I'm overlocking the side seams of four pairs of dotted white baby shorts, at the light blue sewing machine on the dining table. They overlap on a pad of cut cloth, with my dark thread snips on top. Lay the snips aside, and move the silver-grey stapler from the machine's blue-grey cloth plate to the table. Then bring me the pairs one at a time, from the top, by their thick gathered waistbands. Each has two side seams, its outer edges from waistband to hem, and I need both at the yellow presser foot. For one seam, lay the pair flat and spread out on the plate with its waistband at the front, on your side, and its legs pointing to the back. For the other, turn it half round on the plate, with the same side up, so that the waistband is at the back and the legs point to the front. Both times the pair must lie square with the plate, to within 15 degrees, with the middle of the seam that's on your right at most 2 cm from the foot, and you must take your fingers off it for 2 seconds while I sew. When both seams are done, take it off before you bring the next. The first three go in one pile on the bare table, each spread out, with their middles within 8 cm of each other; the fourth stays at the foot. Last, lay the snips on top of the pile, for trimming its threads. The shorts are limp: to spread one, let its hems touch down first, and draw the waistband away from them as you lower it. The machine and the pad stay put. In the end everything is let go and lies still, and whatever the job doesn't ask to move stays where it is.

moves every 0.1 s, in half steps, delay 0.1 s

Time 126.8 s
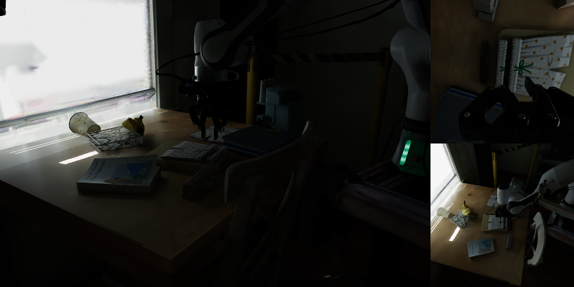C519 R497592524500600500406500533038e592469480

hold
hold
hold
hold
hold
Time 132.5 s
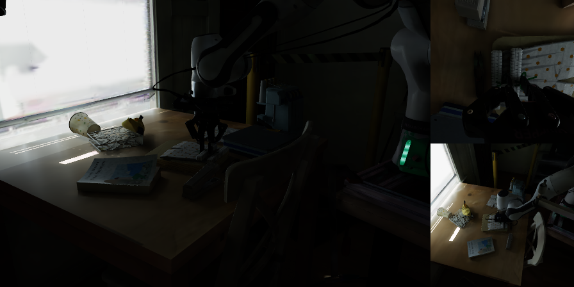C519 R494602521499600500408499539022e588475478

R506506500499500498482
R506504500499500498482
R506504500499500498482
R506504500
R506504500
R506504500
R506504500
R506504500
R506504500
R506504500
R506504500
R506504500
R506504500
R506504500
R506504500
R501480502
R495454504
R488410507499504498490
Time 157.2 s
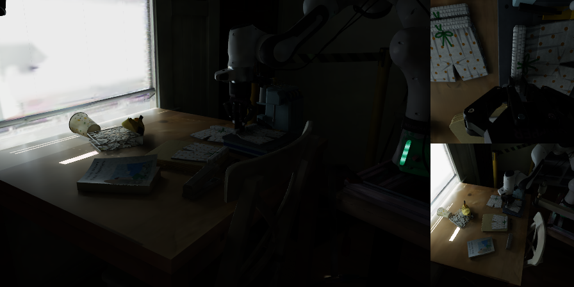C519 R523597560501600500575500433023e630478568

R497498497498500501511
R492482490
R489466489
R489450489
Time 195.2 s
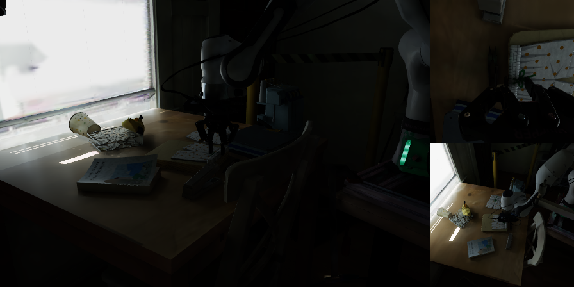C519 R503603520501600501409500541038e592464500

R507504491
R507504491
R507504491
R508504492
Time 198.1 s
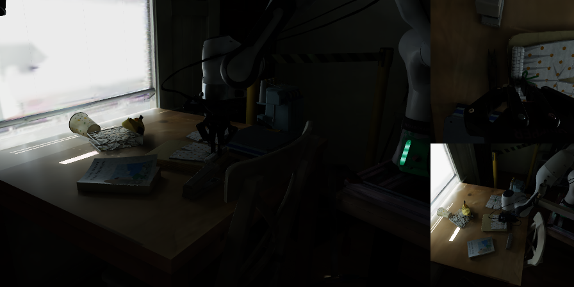C519 R502603519499600500410499543019e593464499

R459374521499506498490
R441342531498508496490
R455368527500506496490
R453370533502506495490
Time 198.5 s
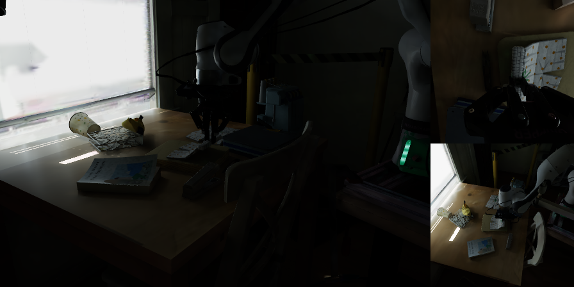C519 R496591521498600499411499545019e595461500

R462374544504508494490
R461364557504510494490
R491378573505512496490
R519398583503514497490
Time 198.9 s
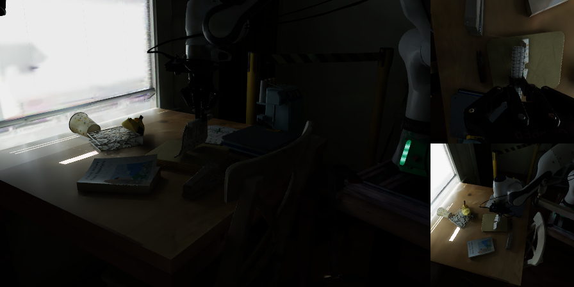C519 R490575525499600499413499549019e597459501

R545422583502512495490
R566446581502512495490
R581460575502510495490
R593470572502508495490
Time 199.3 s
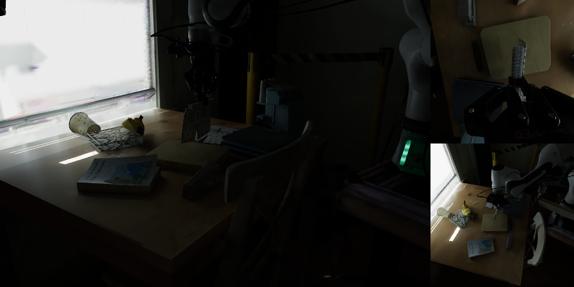C519 R493566536498600499416499555019e601456504

R578472552500506496490
R575474555501506497490
R571476561502504499490
R576478572503504501490
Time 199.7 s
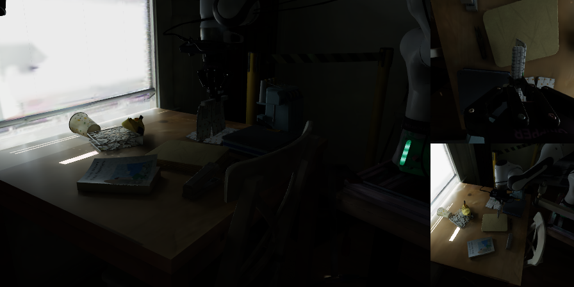C519 R503566544501600499420502559019e606453507

R562478561
R562480565503502501490
R563482567503502501490
R566486574503504503490
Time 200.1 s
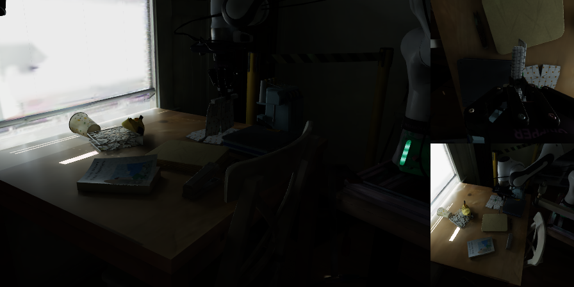C519 R511566553502600499422502563019e610451509

R581494555
R593500531502502504490
R579496508
R580498484
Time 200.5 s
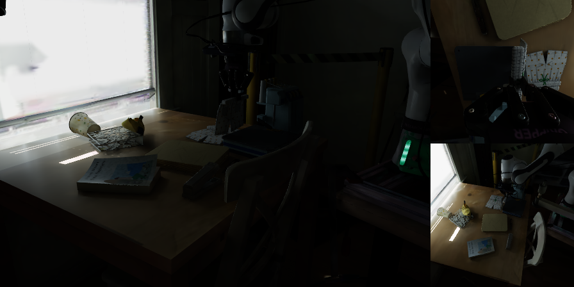C519 R521569560501600499425502566019e614449511

R581500471
R573498472
R570510466
R567520463
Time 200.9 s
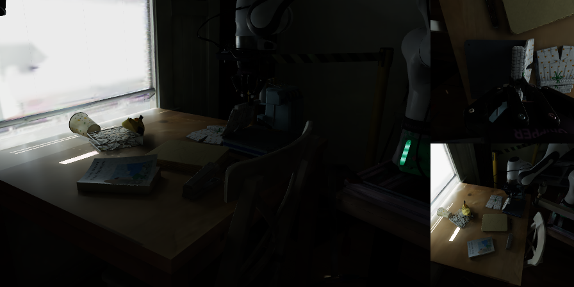C519 R531573557501600499424502565019e620445511

R563528465
R562538466
R557544465
R553546467
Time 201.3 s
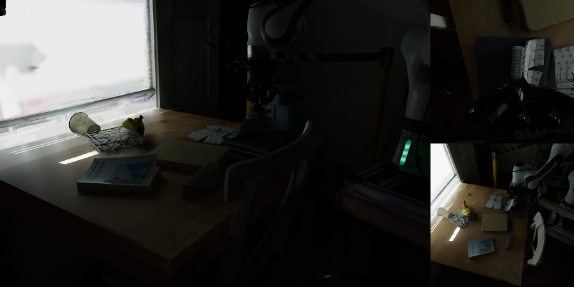C519 R540580552501600499424502565019e624444511

R548546469
R539540475
R529534481
R517522489
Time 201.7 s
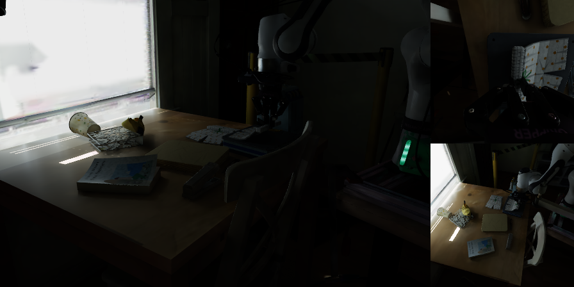C519 R548589547501600499424501565019e624444510

R510518494
R507516497
R506516500
R505514502
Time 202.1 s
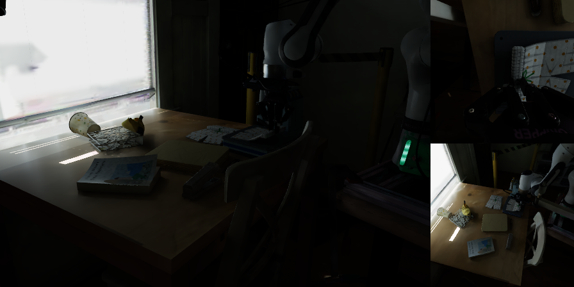C519 R551593545501600499424501566019e623444510

R500508504
R500504506
R501502508
R504504509
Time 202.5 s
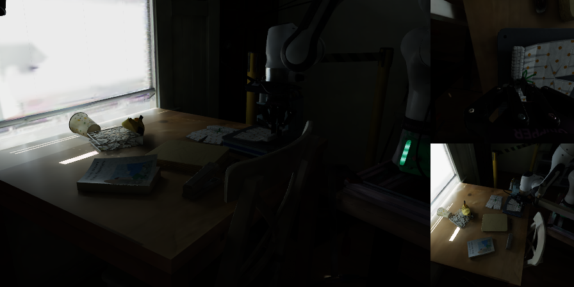C519 R553596544501600500425501566019e622444510

R505504511
R503500512
R498498512
R496496512
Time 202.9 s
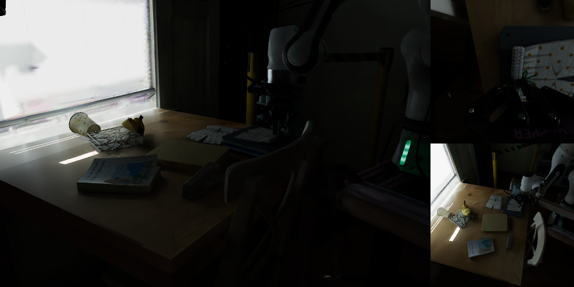C519 R554597544501600500424501566019e622445510

R496494512
R496494512
R496494512
R496494512
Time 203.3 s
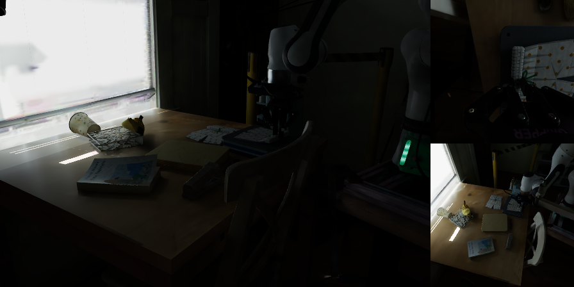C519 R554597544501600500424501565019e622445510

R496494510
R496496510
R497496508
R498496505
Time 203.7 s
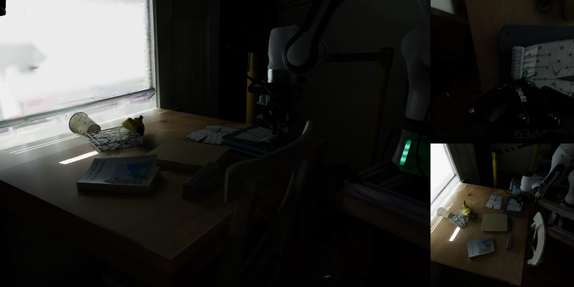C519 R554596545500600500423500564019e622445510

R500498504
hold
hold
hold
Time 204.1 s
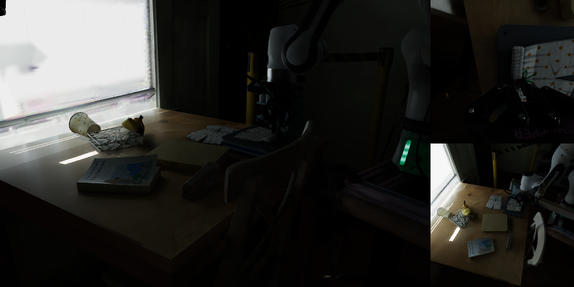C519 R554596545499600500424500564019e622445510

hold
R503500501499502498519
R503500501499502498519
R503498501499502498520
R500498496499500498511
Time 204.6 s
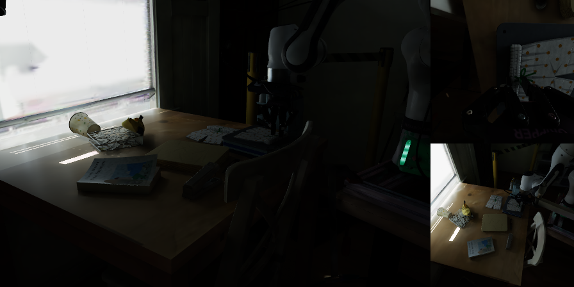C519 R554596546499600500424500565032e622444510

R502476495
R508454499
R513450505
R516452508
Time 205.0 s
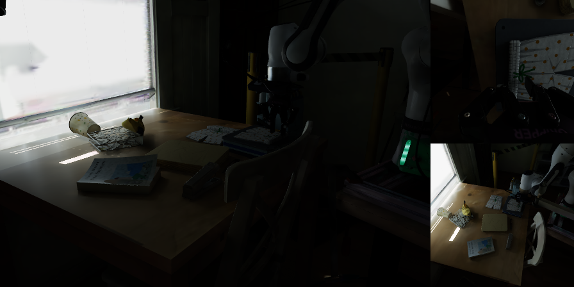C519 R555594548500600500424500565038e624444511

R518464506
R520476502
R522484500
R522486500
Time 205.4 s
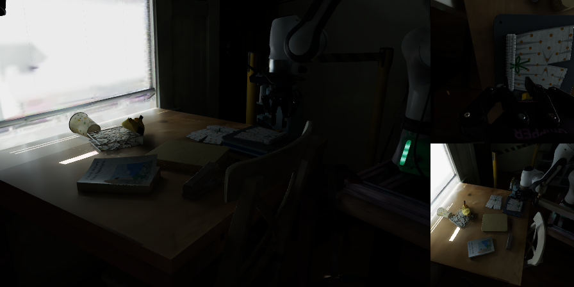C519 R556590551500600500424500565038e629442512

R522486500
R519486499
R516488496
R514490492
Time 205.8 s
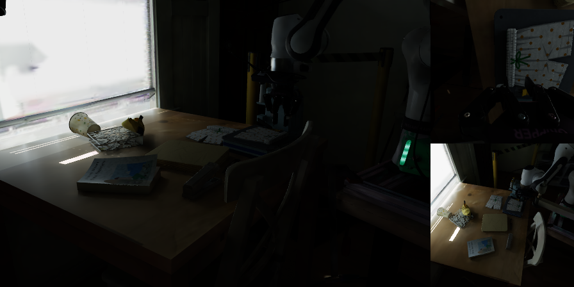C519 R558589553500600500424500565038e631442512

R511492489
R511492489
R511494489
R509494490
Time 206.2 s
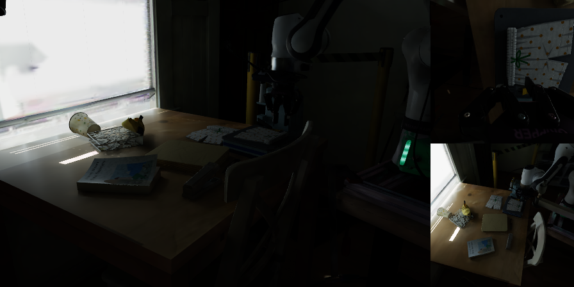C519 R558588553500600500424500565038e632442512

R507494491
R506494493
R502496495
hold
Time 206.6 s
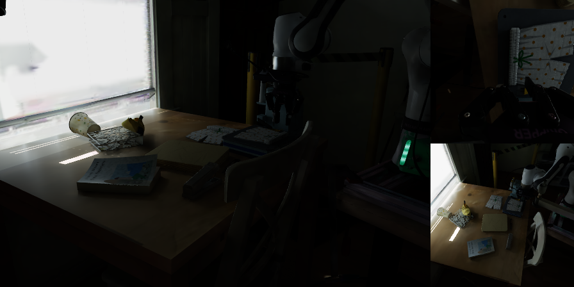C519 R559588552500600500424500565038e633441512

hold
hold
hold
hold
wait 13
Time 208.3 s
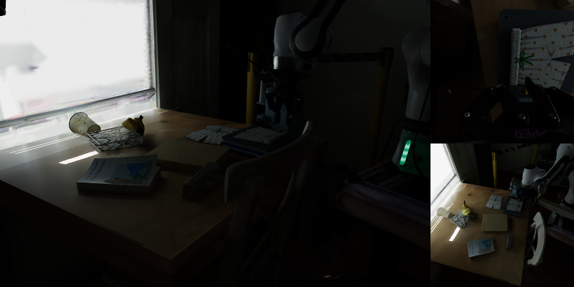C519 R559588551500600499424501565038e634441512

R497500503
hold
hold
hold
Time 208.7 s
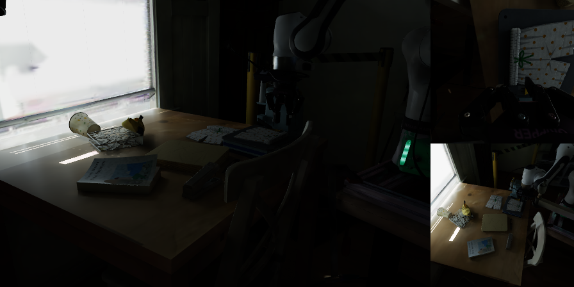C519 R559588551500600500424501565038e634441512

hold
hold
hold
hold
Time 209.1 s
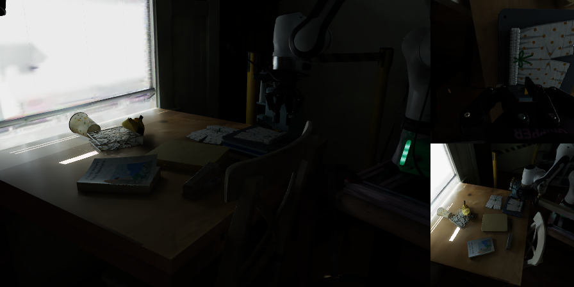C519 R559588552500600500424501565038e633441512

hold
hold
hold
R499516498
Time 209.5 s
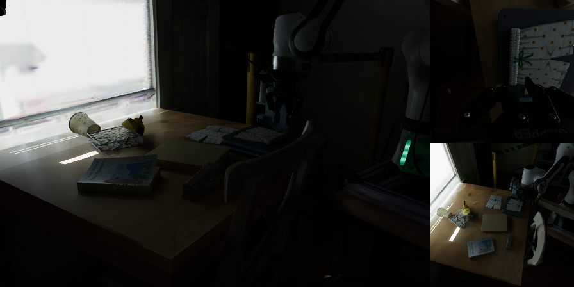C519 R559588552500600500424501565038e633441512

R499528498
R497530499
R496534500
R494534500
R492532501
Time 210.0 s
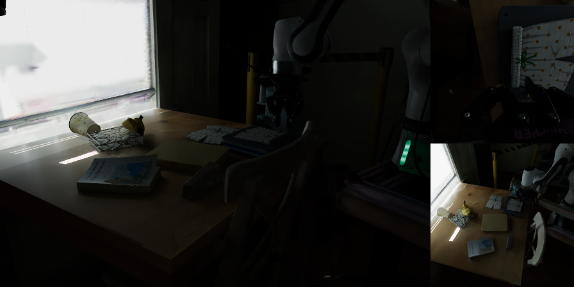C519 R560591551502600499425502566038e630442512

R492526501
R492522501
R492520501
R492520501
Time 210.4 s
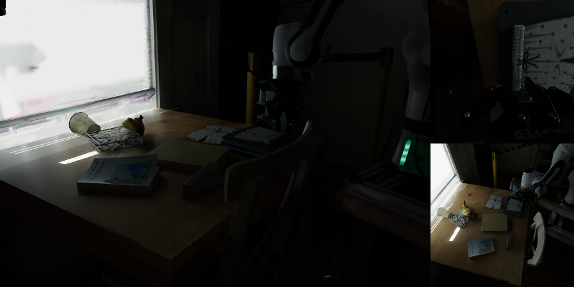C519 R560595551502600499425502566038e626444512

R492522501
R494518500
R494512502
R494506502
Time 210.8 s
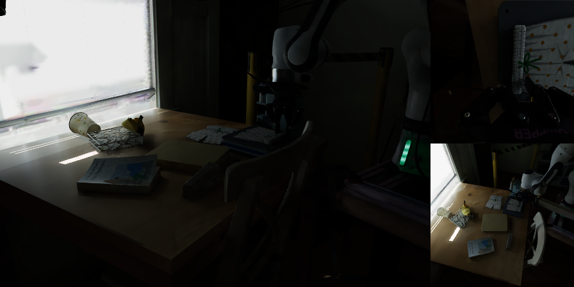C519 R560597551502600499425502566038e623444512

R494502502
R494502502
R494502502
R496502502
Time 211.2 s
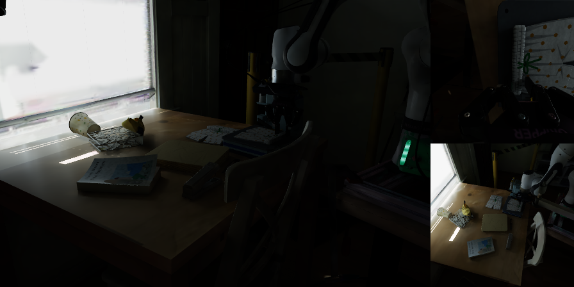C519 R559598551501600499425501566038e622445511

hold
hold
hold
hold
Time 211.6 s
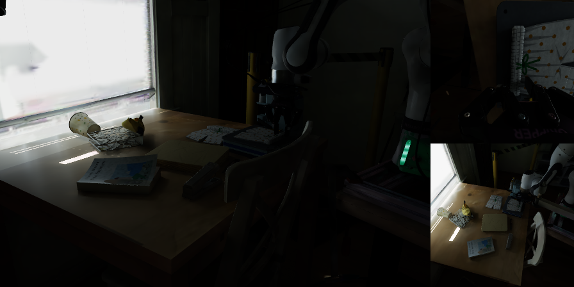C519 R559598551500600500424500565038e622445512

hold
hold
hold
R502500499500500500462
R502500499500500500462
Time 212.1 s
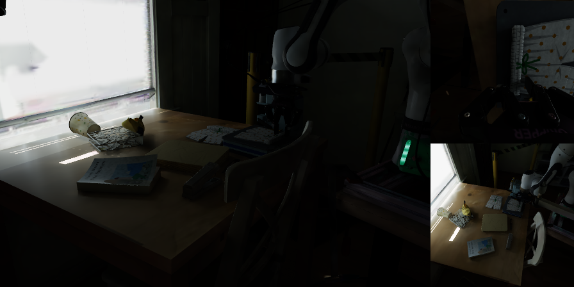C519 R559598551500600500424500565037e622445512

R502500499500500500465
R502500499500500500476
R500500500500500500482
R500498500500500500482
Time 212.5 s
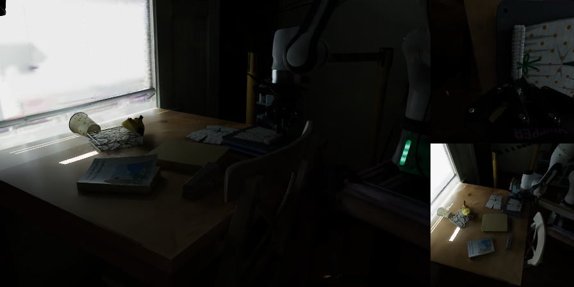C519 R559598551500600500424500565019e622445512

R500498500500500500482
R500498500
R500498500
R500498500
R500498500
R494480492
R488460486500498500490
R478430464500488500490
R472402444499480498490
R471384421497472499490
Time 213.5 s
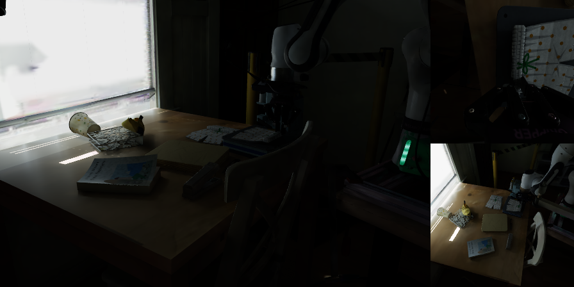C519 R557595550500600501421499562019e625444511

R474376411497466499490
R478376405497462499490
R482378404499458498490
R485388411499460498490
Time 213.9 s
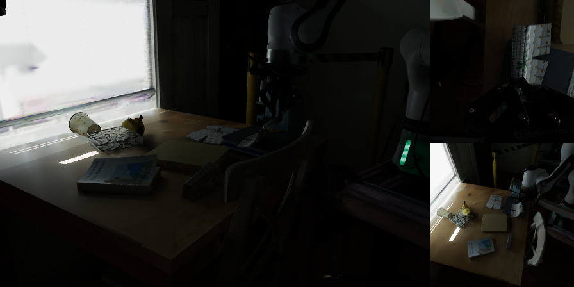C519 R551579538499600500411499546019e639440511

R487396421501462497490
R496428450500448496490
R503456475502436495490
R507478495502408495490
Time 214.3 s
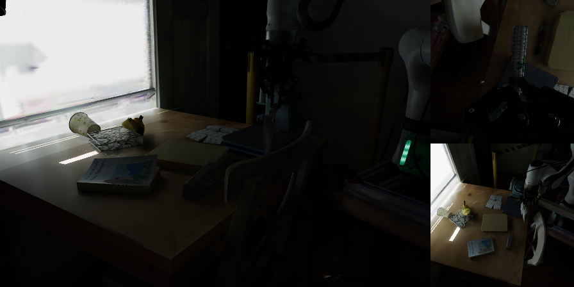C519 R548566526498600499403498525019e649439510

R509490505502388495490
R508492508502372495490
R507492506502366495490
R506490504503362497490
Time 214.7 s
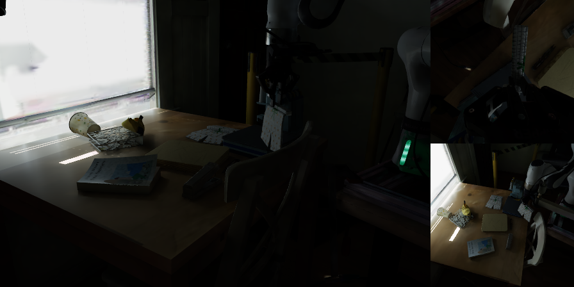C519 R548566525498600499405498470019e651439511

R505488502503362497490
R505488502503362497490
R506486504503360497490
R506488504503360497490
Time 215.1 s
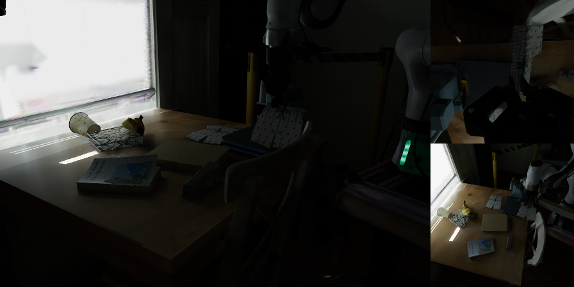C519 R548566525498600499446498416019e651439513

R508488503502360495490
R514494503502358495490
R530506498504352490480
R540516498505364487478
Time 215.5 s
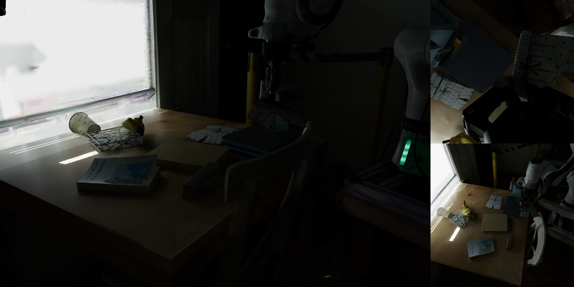C519 R543562526494600499509499400024e651440515

R546520502507378486475
R532530526505412485473
R506532545504442488479
R474526567503464492489
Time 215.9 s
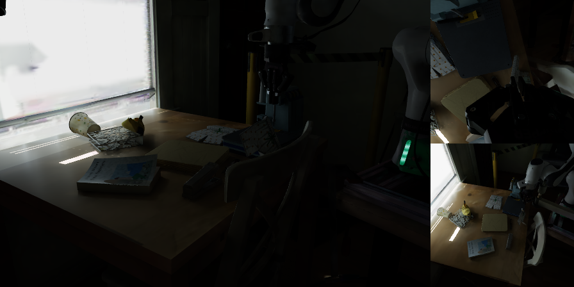C519 R546564526498600498560500420008e651440517

R449526580505474496500
R500500500500500500500
R500500500500500500500
R506494484
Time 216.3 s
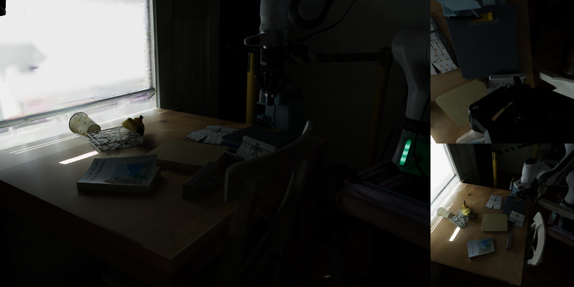C519 R545567533500600497568498427000e646440516

R502492495
R501492502
R501494502
R500494500
